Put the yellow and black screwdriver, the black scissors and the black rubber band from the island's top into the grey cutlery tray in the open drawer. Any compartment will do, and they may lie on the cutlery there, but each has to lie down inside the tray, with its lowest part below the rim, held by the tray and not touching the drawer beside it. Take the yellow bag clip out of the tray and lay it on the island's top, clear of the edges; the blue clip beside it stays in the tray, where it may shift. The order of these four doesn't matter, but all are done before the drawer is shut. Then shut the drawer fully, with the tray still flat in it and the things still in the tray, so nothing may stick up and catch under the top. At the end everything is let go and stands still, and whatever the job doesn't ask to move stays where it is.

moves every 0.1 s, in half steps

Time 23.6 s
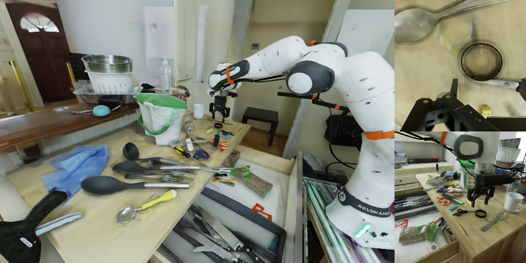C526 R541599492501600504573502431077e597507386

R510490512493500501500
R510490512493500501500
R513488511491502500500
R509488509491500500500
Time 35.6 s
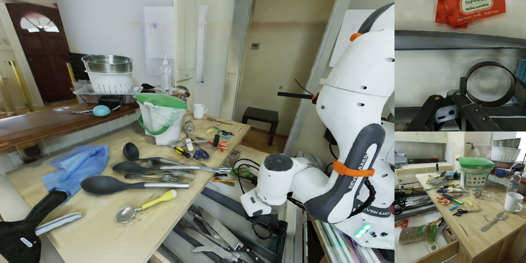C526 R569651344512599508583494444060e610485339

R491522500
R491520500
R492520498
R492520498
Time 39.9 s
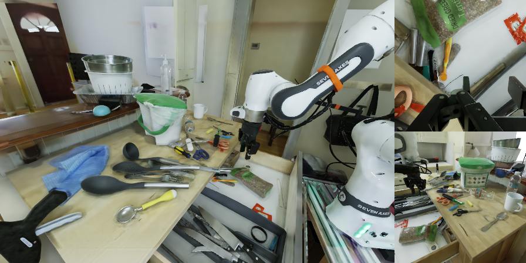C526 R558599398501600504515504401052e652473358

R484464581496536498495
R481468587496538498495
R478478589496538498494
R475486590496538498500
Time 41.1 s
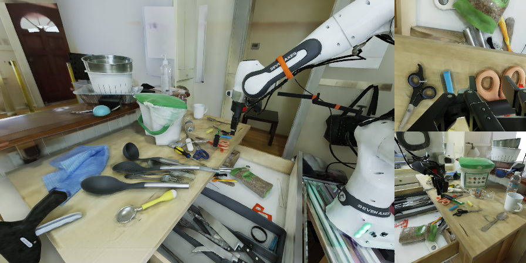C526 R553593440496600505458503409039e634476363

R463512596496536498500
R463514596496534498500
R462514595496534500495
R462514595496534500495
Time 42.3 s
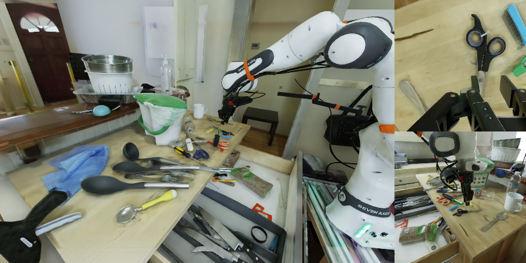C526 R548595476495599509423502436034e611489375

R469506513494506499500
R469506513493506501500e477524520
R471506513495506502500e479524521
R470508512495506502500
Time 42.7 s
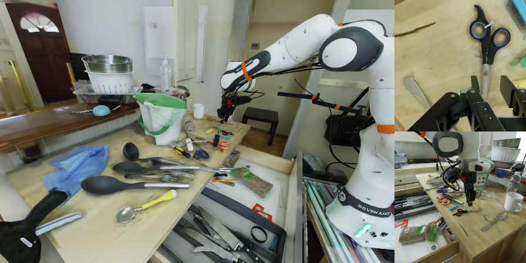C526 R548595479496599509420502440034e609490377

R469508509493504501500
R468508502493502501500
R466508496493500501500
R468508493493498501500
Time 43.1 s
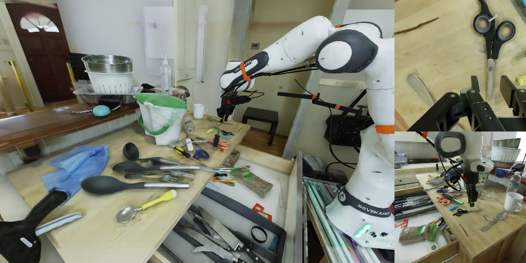C526 R548595482496599510419502442034e608492378

R468508488493498501500
R469508487493498501500
R470508487492498503500
R474508489495498502500
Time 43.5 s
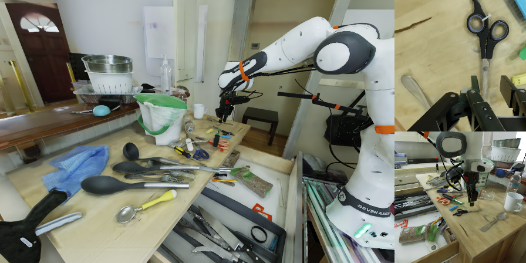C526 R546596481495600508419501442034e608492378

R484506496
R494504499
hold
hold
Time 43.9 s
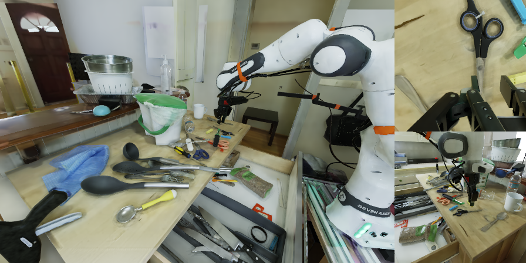C526 R544597480495600507419500442034e606494379

R503496499
R503496499
R501498498
R502498496
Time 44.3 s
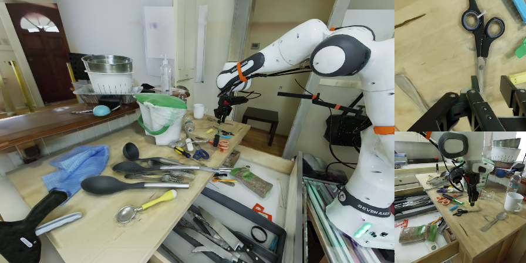C526 R544597481495600507419500441034e606494379

R502498496
R502498496
R502498496
R502498496
R502498496
R502498496
R502498496
R502498496
R502498496
R502500496
R502500496
hold
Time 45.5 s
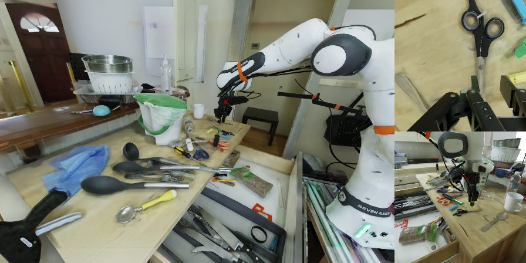C526 R544596481495600507419500441034e606493379

hold
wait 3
R500522500500502500500
R501546503
R500566504
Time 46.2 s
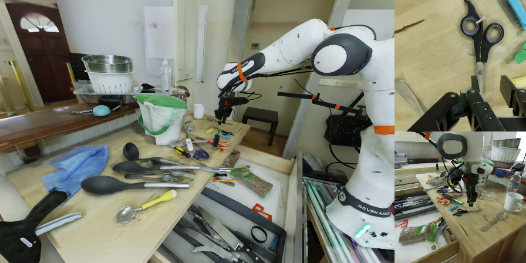C526 R545599479495600505419499442034e606494379

R498580513
R495576520
R495568524
R494552526
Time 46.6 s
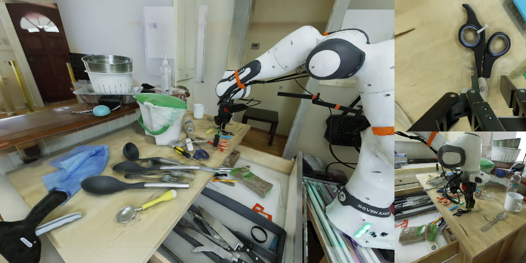C526 R545608478496600504419499442034e604496380

R494540526
R494532526
R495530524
R495534524
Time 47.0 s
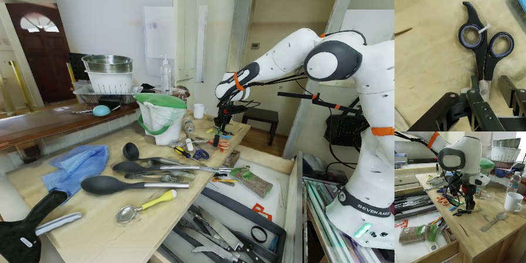C526 R545609478495600504419499442034e603497380

R495536524
R496538522
R496540522
R496540522504502500482
R496540522504502500482
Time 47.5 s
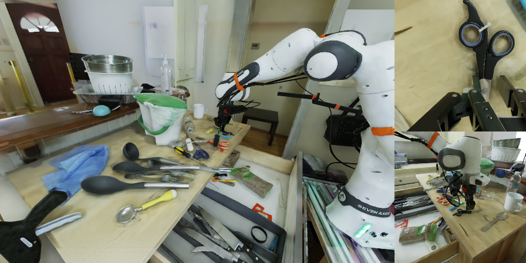C526 R545609479495600505419499442025e603497380

R496540521504502500470
R494538517503502499480e486522515
R496538516503502499487
R500538518
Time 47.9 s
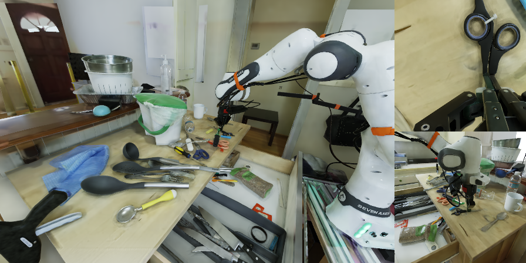C526 R544609479494600505419498442004e603497380

R500538518
R500536518
R500516518
R500496518
R500460518
R500428518
R502410519
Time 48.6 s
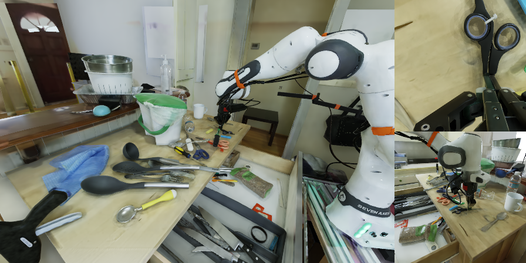C526 R544605479494600505419498441004e604496380

R504404515
R506432514502504496497
R505466512503504495497
R505494512504504493497
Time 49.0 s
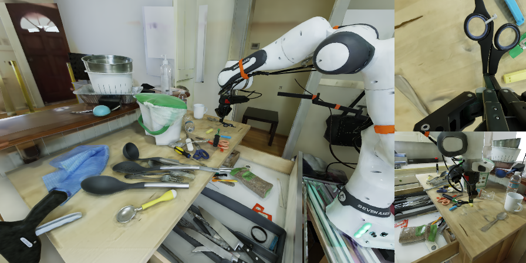C526 R543595480492600505419496441004e608492379

R504510513504504493497
R500500500500500500497
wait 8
R503500472
R504498442500498500497
R505498431
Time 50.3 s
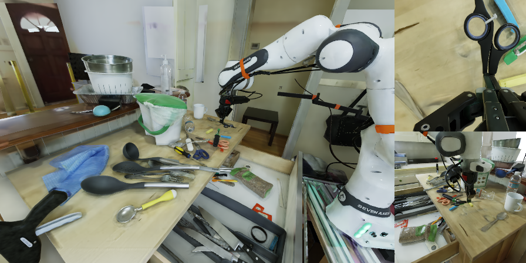C526 R543595475492600503420495440004e609491377

R505494418503496499497
R508494412
R512494410507500499497
R513494406507500499497
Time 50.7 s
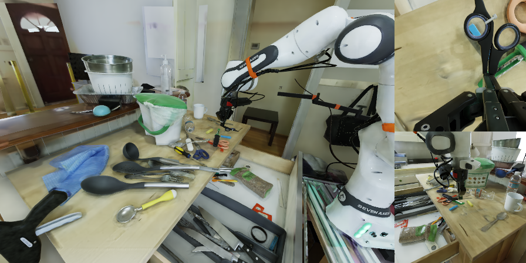C526 R543595462493600502422496437004e614485371

R516494405507500499497
R517494408
R517494408506500501497
R516494410
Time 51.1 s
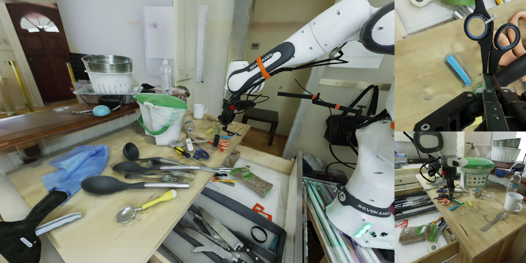C526 R544594447494600503424497436004e622480366

R515492411505500503497
R513492411
R513492411505500503497
R511492411
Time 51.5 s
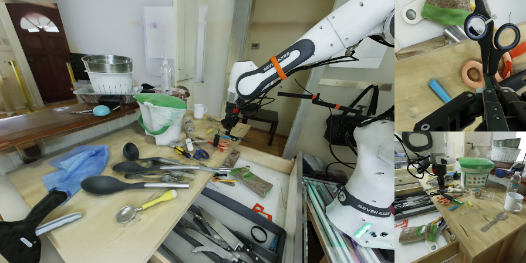C526 R545594433494600503425498434004e632476362

R508492408504500504497
R506492407504500504497
R507492410
R506492411504500504497
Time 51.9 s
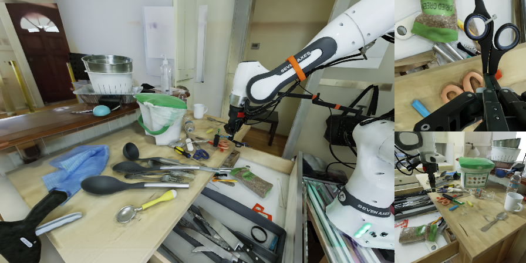C526 R546593420494600503426498432004e639474360

R504494411
R504494412504500504497
R504494412
R504494412504500504497
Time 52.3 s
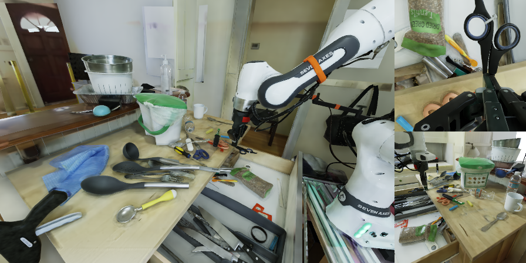C526 R547593405494600504428498431004e647473358

R503494414
R504498412503500504497
R502504411
R503508414503500504497
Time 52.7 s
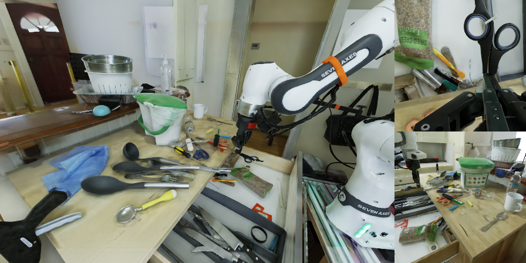C526 R548593389494600504430499429004e653473356

R501522418504500502497
R499532421504500504497
R497540425504500504497
R497554434503500504497
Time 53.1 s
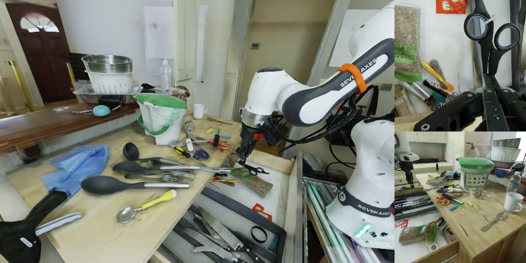C526 R549597375494600504432499427004e654473354

R496564440503500504497
R495572448504500502497
R491584455
R486592462504500502497
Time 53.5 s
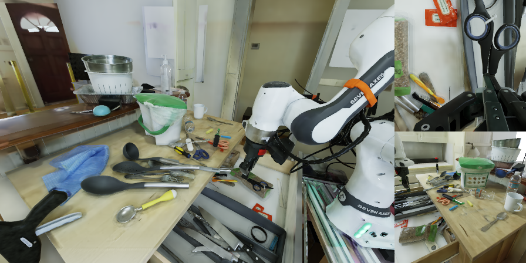C526 R551607366493600504433499426004e650473353

R483596467
R476600477503500499497
R471604486503500499497
R467604490503500499497
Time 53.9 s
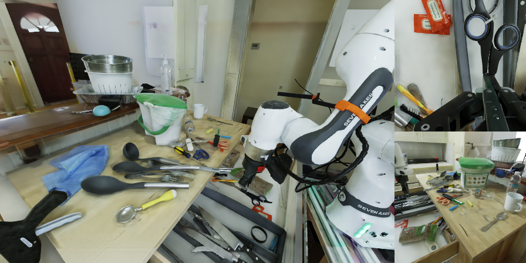C526 R551619362493600505435499424004e637474352

R461608503502500501497
R453608510
R448606519502500501497
R452608521
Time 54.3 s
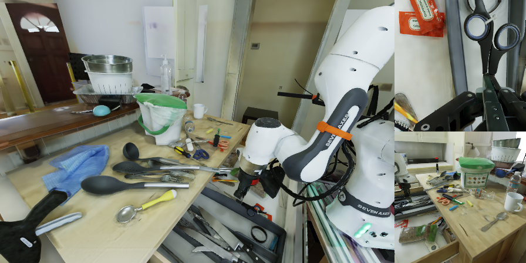C526 R548633361493600505436499423003e622478351

R458606521
R465598521
R470586519
R473564518
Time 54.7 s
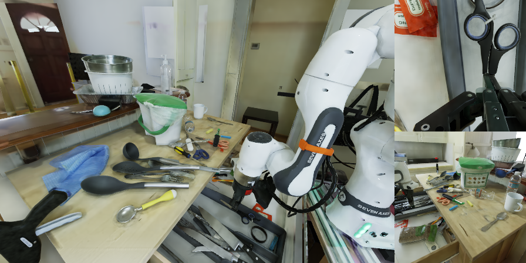C526 R546644362494600505436500423003e608485350

R477552515
R479544514
R480540513
R482538513
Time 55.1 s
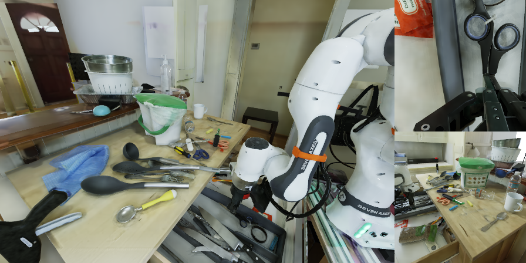C526 R545649362494600505436500423003e604488350

R484534514
R484534514
R484532514
R484534514
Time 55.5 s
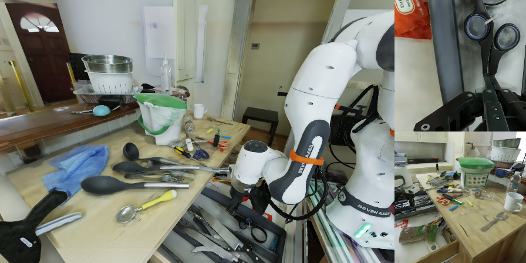C526 R545652362494600505436500423003e601490350

R485530513
R485526513
R485522513
R487520513
R487520513
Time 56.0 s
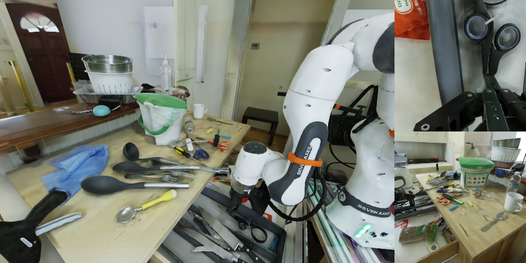C526 R544653362494600505437500423004e599491350

R487520513501502503522
R487518513502500501522
R488514510500500500519
R493508505500500500510
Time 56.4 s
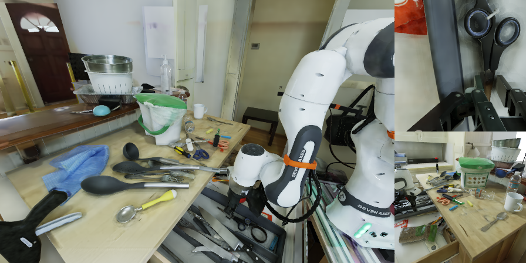C526 R543656364493600506436500423025e597493351

hold
R500500500
hold
hold
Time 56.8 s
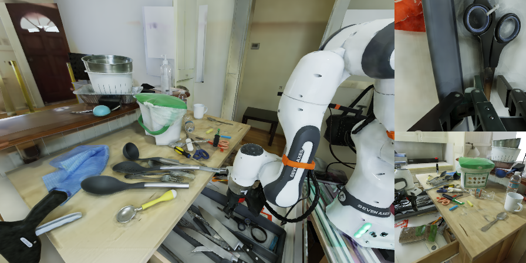C526 R542656364493600506436500423025e597493351

hold
R504500497
R505500498
R505478498
R505454498
R515412492
R528370485
R530334488503500499500
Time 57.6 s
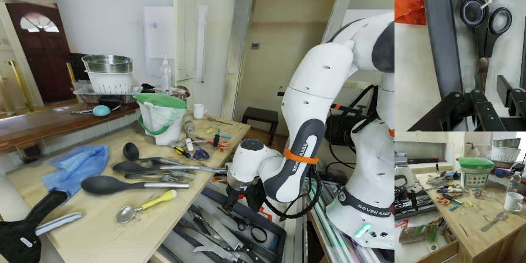C526 R541648365492600506436500423025e602489351

R533360487
R532354489502500501500
R521354502503502504500
R505344516504502504500
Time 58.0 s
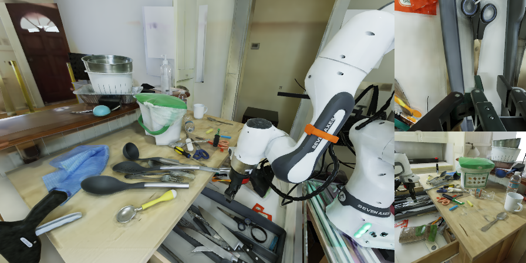C526 R540629365490599508438500422025e620479350

R490336529506504505500
R481334533507504508500
R467346544509504509506
R455362554509504509506
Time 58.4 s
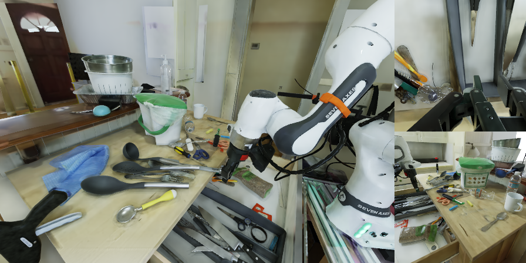C526 R534610370485598510438499422027e635474353

R451396563510504507505
R449424566509502504500
R452446565510502503500
R446466567509500500500
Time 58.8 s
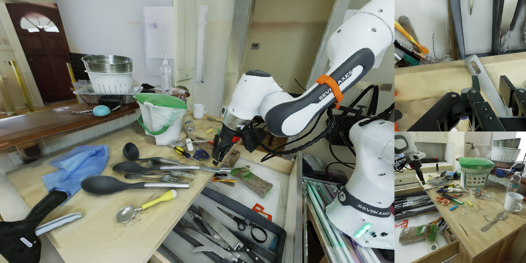C526 R525596378479597513437497423032e638474354

R441478569509500500500
R437488567509500500500
R433498567507502499500
R428502567506502501500
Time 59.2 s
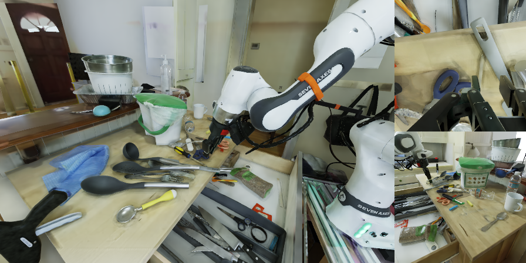C526 R515594388477596517437499422032e630476354

R427504566505500503500
R421506568506500505505
R419506569506500505505
R422504566506500505500
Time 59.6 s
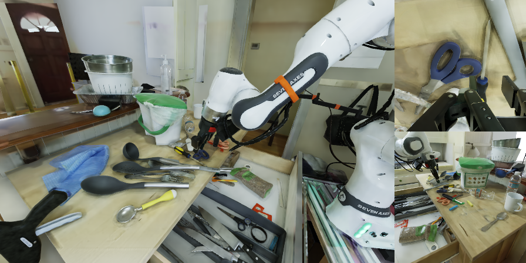C526 R506595397475595519437499422037e621479354

R443500547505500503500
R448498541505500503500
R454496533504500504500
R457494532
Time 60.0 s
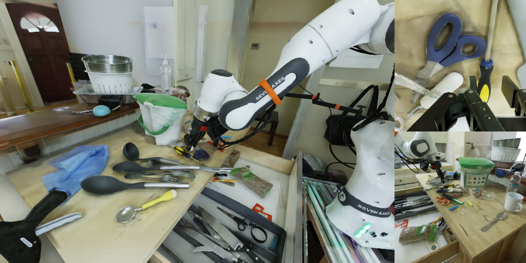C526 R498596404474594521437500422037e613483355

R462494530
R467492526503500504500
R470492519
R473492513
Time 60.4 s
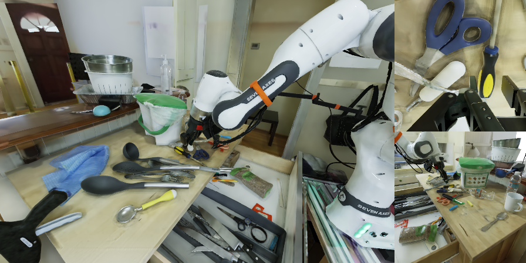C526 R494597408473594523437500422037e609485356

R477490511
R481490506
R483490507501500503500
R482490509
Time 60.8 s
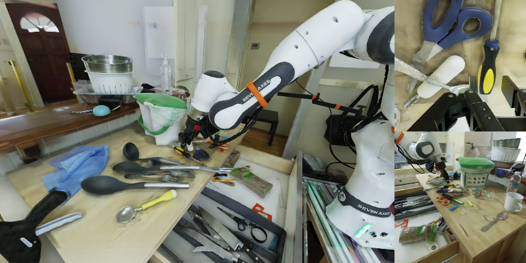C526 R491597410472593523437500422037e607486356

R486488506
R489488504
R491488500
R494488499
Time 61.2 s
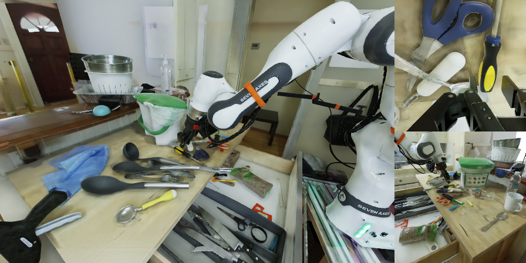C526 R490597411472593523437500422037e606487356

R495488497
R495488497
R496488498
R499492497
R502494496
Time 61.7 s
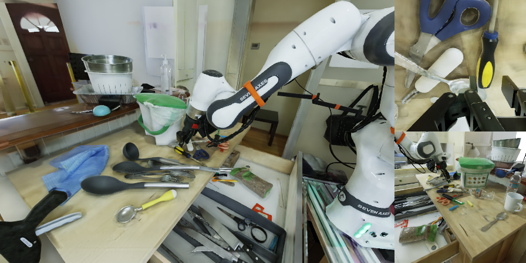C526 R489596411471593523437500422037e606487356

R504496497
R504498497
R505498498
R505498498
R505498498
R505498498
R505498498
R505498498
R505500498
R505500498
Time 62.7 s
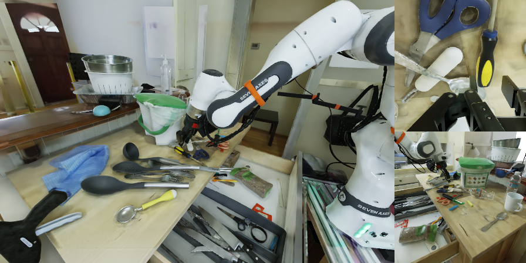C526 R489596411471593523437500422037e606487356

R505502498
R504502497
R504500497
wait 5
R487528503502498501505
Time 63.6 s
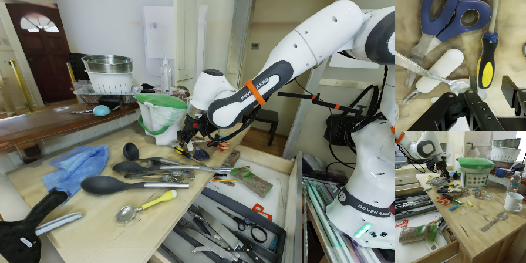C526 R490596410471593523437500422038e606487356

R477556506502498501505
R471562508
R465564516
R462558521
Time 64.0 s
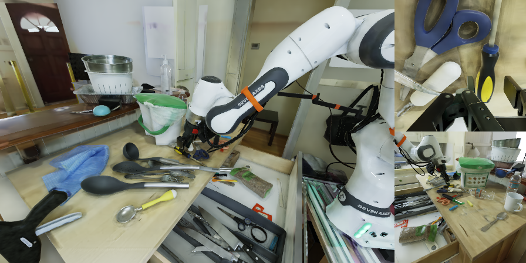C526 R490603409473594522438500422042e603489356

R461546525
R462540528
R463528524
R467518521
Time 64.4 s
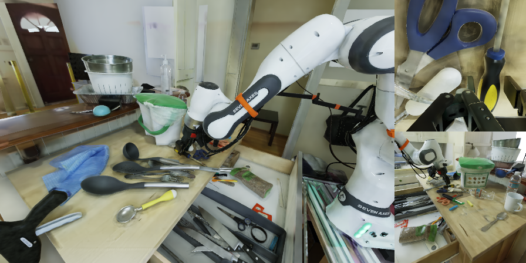C526 R489607410473594522438501422042e600491357

R470512519502500505460
R472508515502500505460
R474508516502500505462
R475510514503500504472
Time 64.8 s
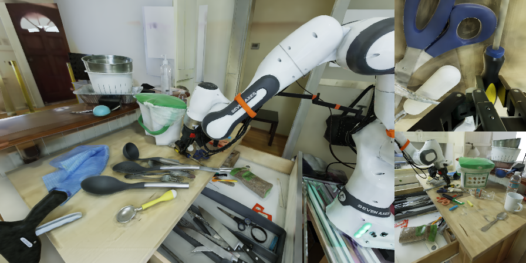C526 R487607411473594522438500422023e599492357

R478510513503500504478
R484510510503500504478
R490510506502500501478
R496510503
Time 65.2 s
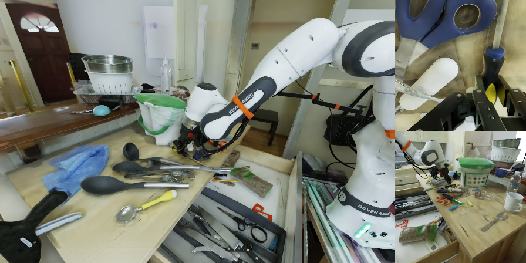C526 R485607412471593523438500422022e598493358

R498510504
R501510503
R502510501
R504488502
R503468504
R510434498
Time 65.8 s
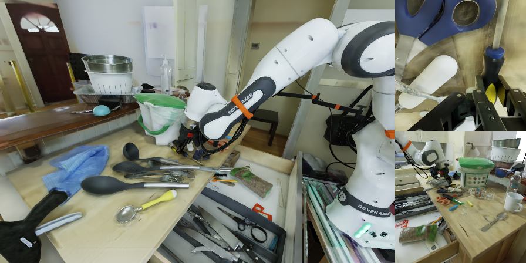C526 R484607412470593523438500422022e598493358

R520400492
R534396486
R547400479
R547428479
